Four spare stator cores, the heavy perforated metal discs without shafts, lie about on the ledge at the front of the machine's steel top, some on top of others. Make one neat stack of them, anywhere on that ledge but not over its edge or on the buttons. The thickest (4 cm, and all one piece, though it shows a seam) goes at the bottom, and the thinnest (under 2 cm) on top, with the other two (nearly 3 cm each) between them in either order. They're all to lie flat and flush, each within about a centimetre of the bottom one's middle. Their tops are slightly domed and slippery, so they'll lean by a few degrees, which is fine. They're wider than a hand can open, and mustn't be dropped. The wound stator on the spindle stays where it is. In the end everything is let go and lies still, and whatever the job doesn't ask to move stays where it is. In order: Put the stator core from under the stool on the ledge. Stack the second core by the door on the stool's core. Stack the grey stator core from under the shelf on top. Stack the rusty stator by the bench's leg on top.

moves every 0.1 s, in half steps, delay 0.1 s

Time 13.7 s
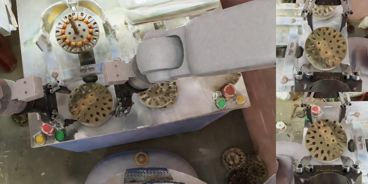C576 R478696292457590492483500599079e582572294 L457696287544589510520501402079e374579226

R481494483498496506500e490494499 L522496493500502492500
R481494487498496506500e488494501 L520496497502502492500
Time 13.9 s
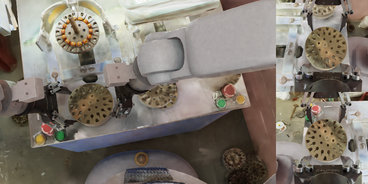C576 R478697291457590492483501599079e581572295 L457697287544589509520500402079e374579226

R480496491500498506500 L520496501502502494500
R480498491500498508500 L520498501502502494500e502498508
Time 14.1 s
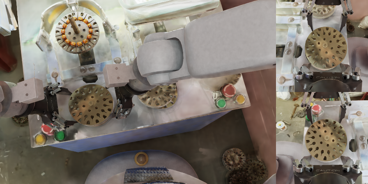C576 R478697291457590492483501598079e580571295 L457698287544589509520500402079e374580226

R500500500500500500500 L500500500500500500507
R500500500500500500507 L500500500
